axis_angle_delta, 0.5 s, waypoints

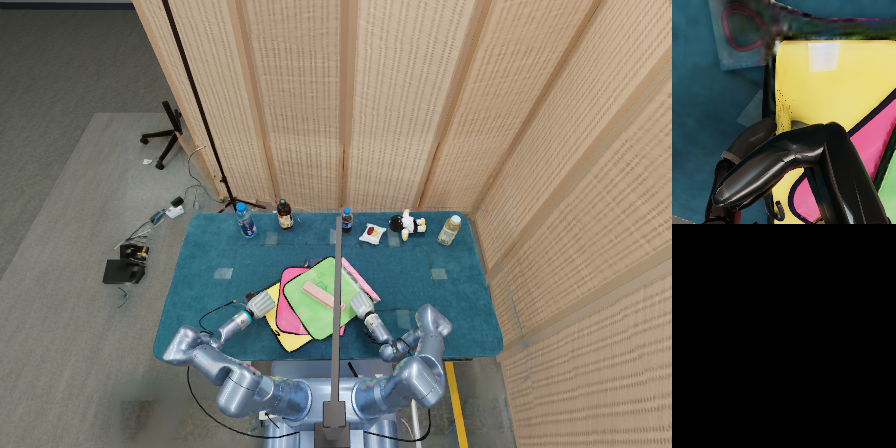R 370 -138 9, 1 1 -100, 78 62 1, 29, tips -28 97 109, -45 125 133, -48 85 91, -60 85 75, -70 83 58. L 373 286 14, 0 0 -100, 57 -82 0, 8, tips 26 98 107, 50 109 129, 49 82 88, 57 80 67, 73 82 57. Camera -132 4 1418, 55 -2 -83, -1 -100 1

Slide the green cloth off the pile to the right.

right position: 0.0 -0.1 -0.9; gripper: 0.0; thumb: 0.4 0.3 -0.8; index: 0.1 -1.0 -0.3
left position: 0.0 0.0 0.0; gripper: 0.0; thumb: 0.0 0.0 0.0; index: 0.0 0.0 0.0
